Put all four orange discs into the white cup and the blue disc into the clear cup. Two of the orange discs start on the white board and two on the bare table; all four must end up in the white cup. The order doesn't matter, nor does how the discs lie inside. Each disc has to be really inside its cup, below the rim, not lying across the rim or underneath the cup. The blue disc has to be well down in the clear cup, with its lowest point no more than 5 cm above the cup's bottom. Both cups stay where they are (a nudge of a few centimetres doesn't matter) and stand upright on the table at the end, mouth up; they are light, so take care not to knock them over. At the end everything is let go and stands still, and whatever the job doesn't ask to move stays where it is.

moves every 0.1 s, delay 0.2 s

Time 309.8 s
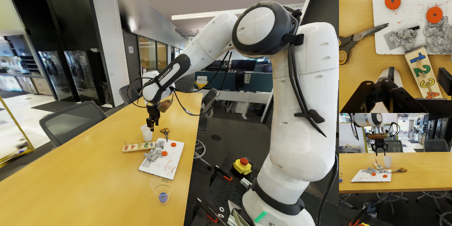C525 R478607412503600502469503405063e564487349

R521512469498488503500
R523518467498486502500
R516514474498489502500
R513519478498489502500
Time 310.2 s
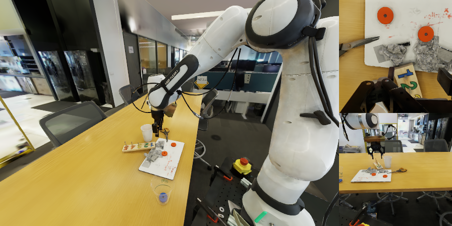C525 R486612402502600502481502402063e568483344

R510523482498488503500
R509527483499488503500
R508525486499489503500
R503523491499492502500
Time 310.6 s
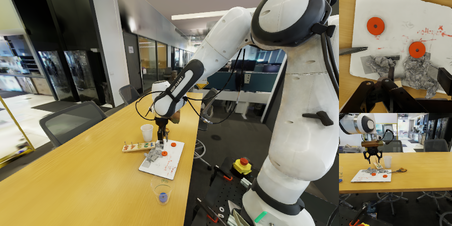C525 R491618396502600501490501401063e569482342

R499521496499495502500
R495519500499496501500
R494517502499497501500
R493515503499497501500
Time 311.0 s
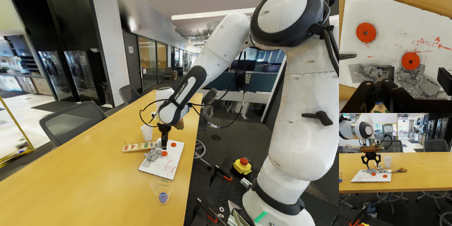C525 R494625392501600501495501400063e569483342

R493514504
R494513504
R494513505
R494512505
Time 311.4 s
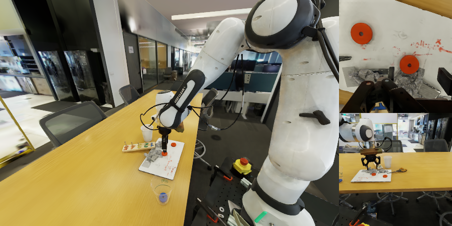C525 R494629391502600500497500400063e567484345

R494510506
R494507506
R494505506
R494503506
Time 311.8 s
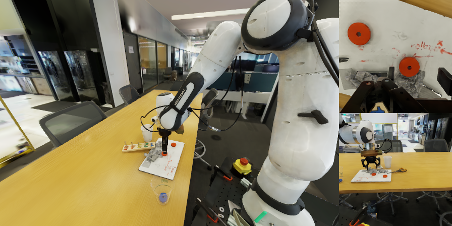C525 R495631391502600500498500400063e566485346

R494503506
R494502505
R494502504
R494501502
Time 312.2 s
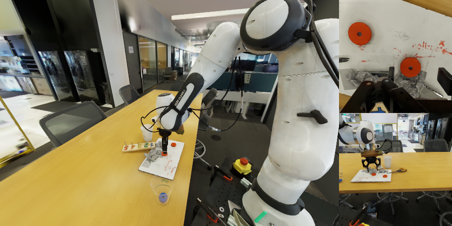C525 R494631391501600500498500400063e566485346

R496501500
R498500499
hold
hold
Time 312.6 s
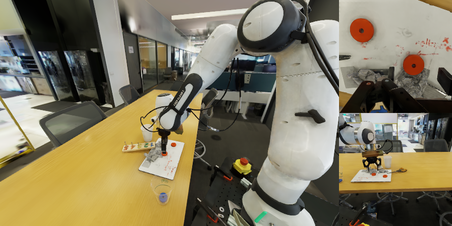C525 R493632392500600500498500400063e565486348

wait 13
R501508499
R502517499
R501522499
R500526500
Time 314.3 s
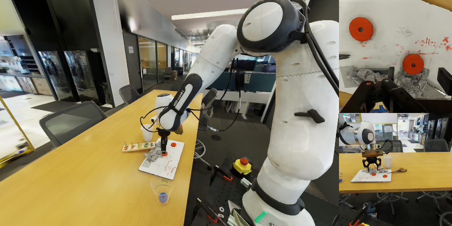C525 R493632392501600500499500400063e565486348

R498523502
R496519502501502502500
R495513503501502502500
R495509502501502502500
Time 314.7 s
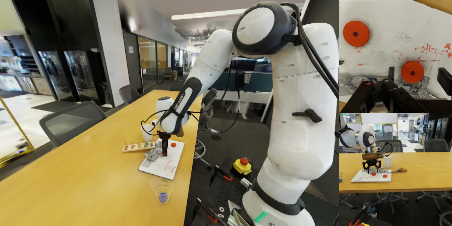C525 R494637391502600499500499400063e564488350

R495507502501502501500
R495506503501502501500
R495506503501502501500
R495506503501503501500
R495506502501502501460
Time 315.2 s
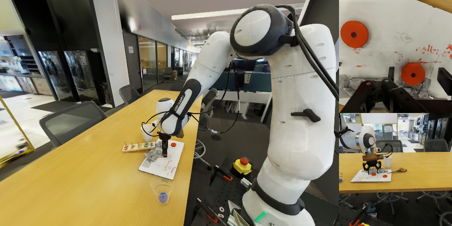C525 R494638391501600499500499400063e563489351

R496505501501501501460
R496503501501501500460
R498501501500500500460
R499499501500500500460
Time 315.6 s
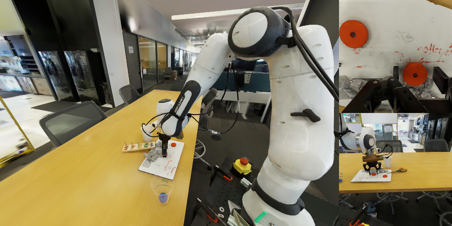C525 R494640392500600500498500400046e562489352

R500499500500500500463
R501500500500500500463
R501499500500500500463
hold
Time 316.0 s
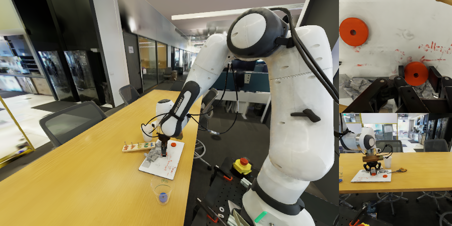C525 R493640392500600500498500400037e562489351

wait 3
R501485500
R500470500
R497449504500506500490
R495432506499512499490
R488427515499516499490
R483428522498519499490
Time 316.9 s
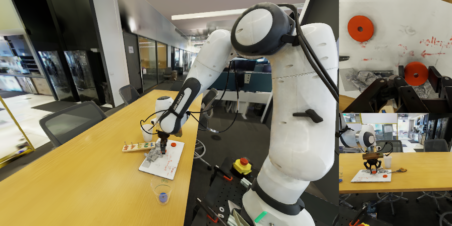C525 R491631394500600501493501400037e564487348

R478445526498519500490
R475463528497517500490
R474477529497516500490
R473489532496515499490
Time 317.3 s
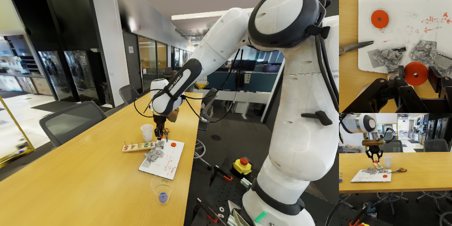C525 R486613402500600503478503403037e568483343

R470496535496515499490
R468500537496514499490
R466503538497514499490
R466504536497513499490
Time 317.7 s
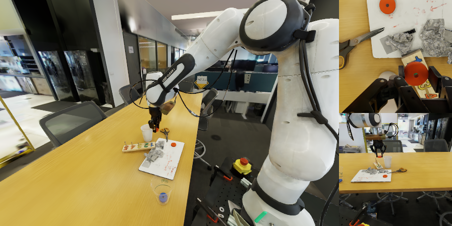C525 R478607411499600503463502407037e565486347

R468505532497512499490
R473505527498510498490
R478504523498507498490
R482503519498504498490
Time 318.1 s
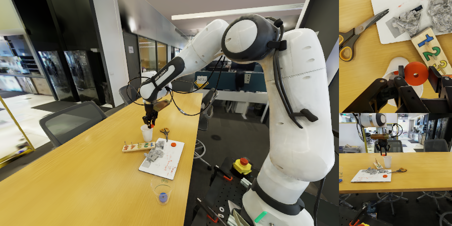C525 R469608423499600501450501413037e558493355

R485502516
R488501513
R490501511
R492501509
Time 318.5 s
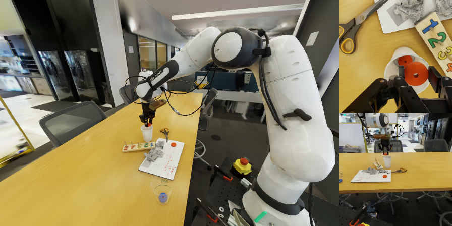C525 R464608428499600501447500415037e555498359

R492501508
R493501508
R494502507
R496502504
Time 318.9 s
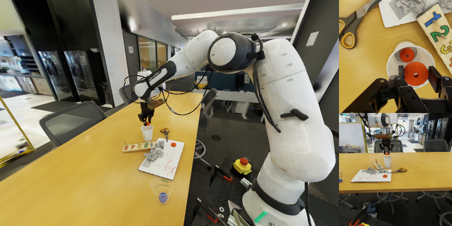C525 R462608430499600501447500415037e553501361

R498502502
hold
hold
hold
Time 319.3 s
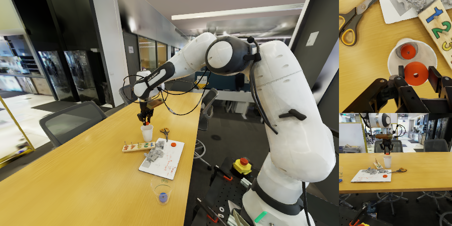C525 R460608431499600501447500415037e552502362

hold
hold
hold
hold
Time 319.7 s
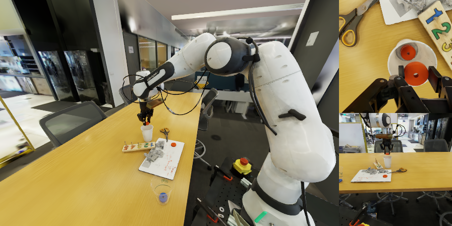C525 R461608431500600500447500415037e551503362

hold
R500512500
R500524500
R500535501
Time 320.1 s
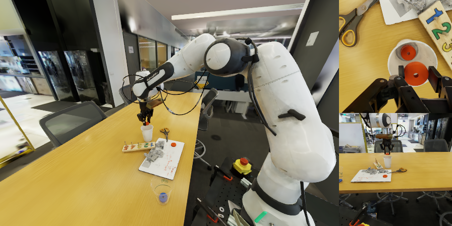C525 R461609431501600500447500415037e551504362

R499541501
R498537502
R497530501
R497519501
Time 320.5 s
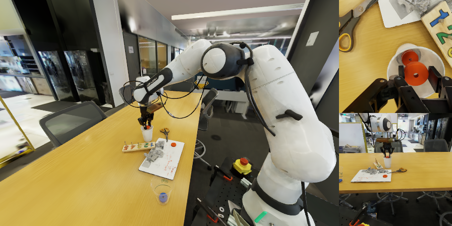C525 R461618431502600499447500415037e549507364

R497511501502500502490
R498504501502500502490
R498501501502500502490
R498500501502500502514
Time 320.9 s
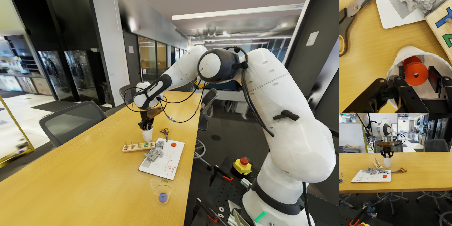C525 R461625431502600498447500415037e547510366

R498500501
R498500501
R500500500501500502496
R501501499501500501490
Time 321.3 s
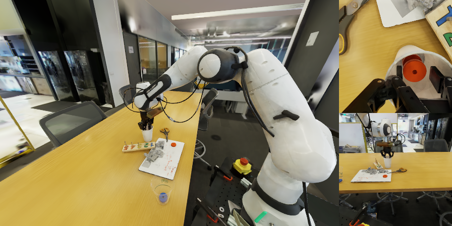C525 R461625431502600499447500415046e547510366

R503500499500500501491
R503499498
R503498499
R502496499
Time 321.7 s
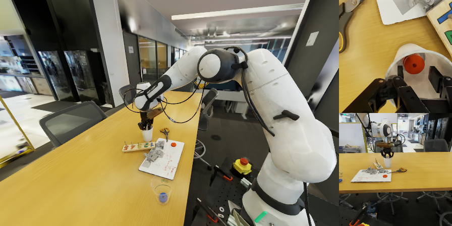C525 R460626432500600500447501415040e547510365

R502496499
R501497499
R501499499
hold
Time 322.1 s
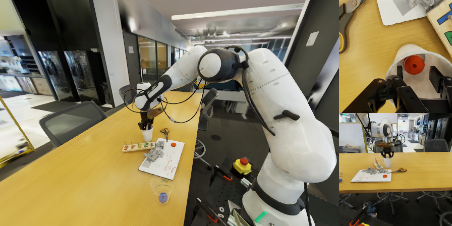C525 R460625432500600501447501415041e548509365

hold
hold
R499489499
R498478499
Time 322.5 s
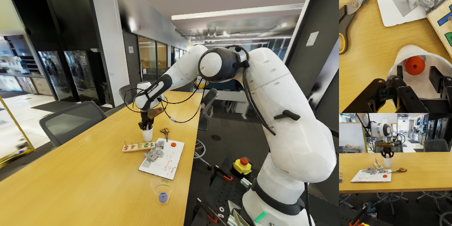C525 R461625432500600501447501415041e548508365

R501458498
R504441495
R518446489498501499500
R530457483
R540472478497502499500
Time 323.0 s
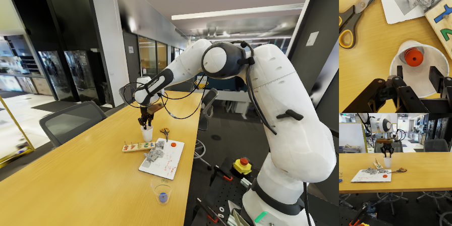C525 R461614433500600502447502415041e551504363

R547488475497504499517
R549496473498506500517
R548501474499507501514
R535501479499506501506
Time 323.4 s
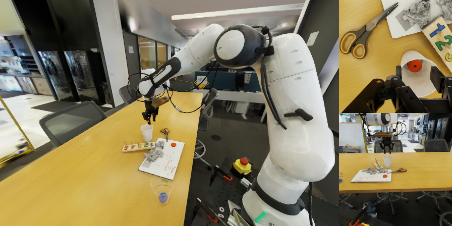C525 R473605428501600501443501418052e558494357

R534503480499507501500
R534505480500509501500
R539507480500510502500
R530505485500508502500
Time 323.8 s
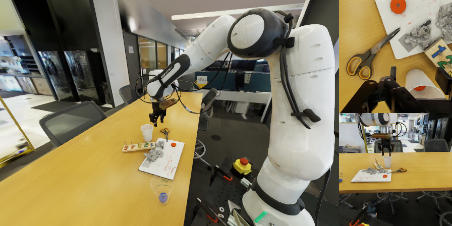C525 R484607424502600500439501421058e564489352

R531508486500508501500
R531512486501508501500
R533518484501509501500
R525514488501507502500
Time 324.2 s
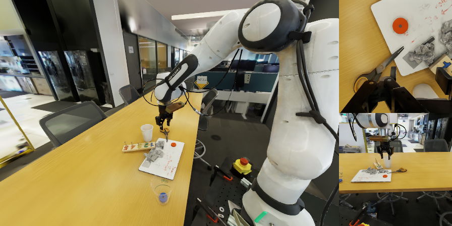C525 R494610419502600500433501426058e569485348

R521520490500506502500
R517523492500505502500
R515526493500505501500
R513525495500504501500
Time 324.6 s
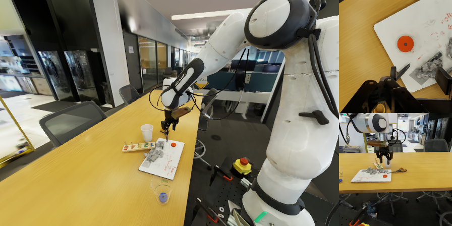C525 R504617415501600500428501430058e571483346

R507524498500503501500
R501522502
R498520504
R496518506
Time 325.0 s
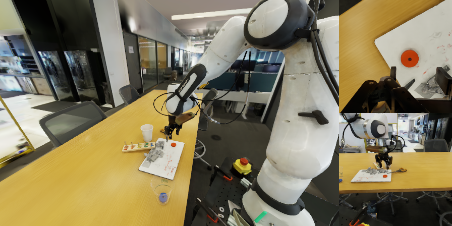C525 R509623412501600500427501432058e571483347

R496516506
R496514507
R496513507
R496513507
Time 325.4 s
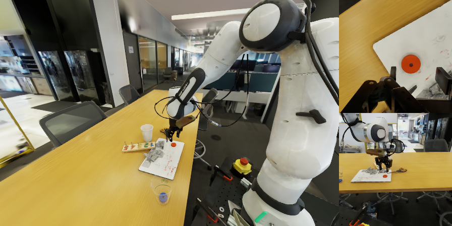C525 R509628412501600499426500433058e570485349

R496512506
R496509507
R495507507
R495504507
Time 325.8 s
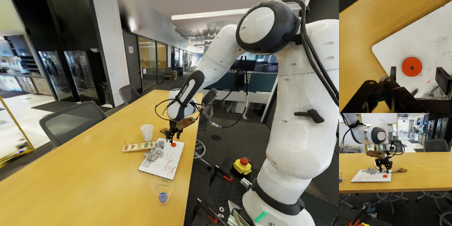C525 R510631412501600499426500433058e569486350

R495503507
R495503507
R495503507
R496503507
R496503506
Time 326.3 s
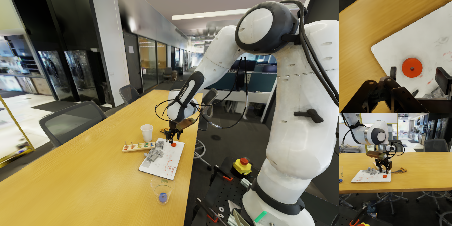C525 R509631412500600499426500433058e569486351

R497502505
R497501503
R498500501
hold
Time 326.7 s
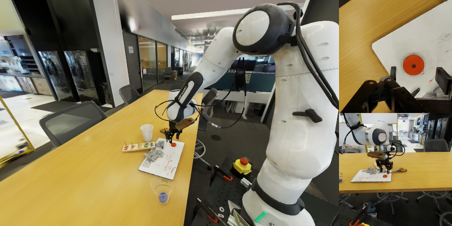C525 R509632413500600500426500433058e568487352

hold
R501499498
R501499498
R501499499
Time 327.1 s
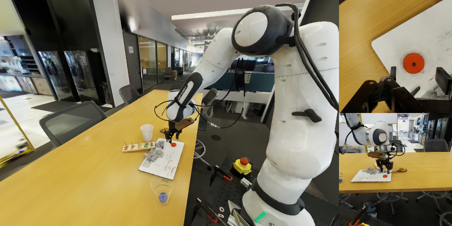C525 R508632414500600500426500433058e568487352

R501499499
R501499499
R501499499
R501499499
R501499499
R501499499
R501499499
R501499499
R501499499
R501508498
R502516497
R501522498
R500525499
R498522501
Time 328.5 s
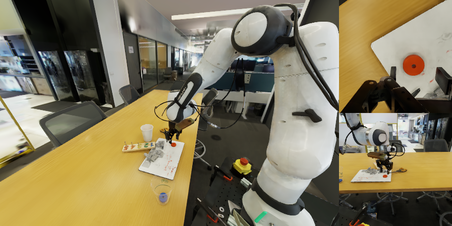C525 R509634413501600499426500433058e567487353

R497518502
R497512503
R496507504
R496505504
